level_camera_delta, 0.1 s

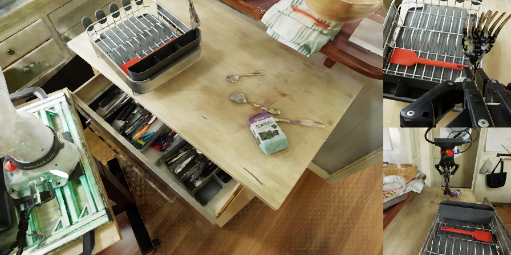R 0 477 701, -53 76 38, 62 4 78, 9. Camera 778, 1 89 46, 100 -1 0

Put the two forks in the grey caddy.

R497504502500513513491
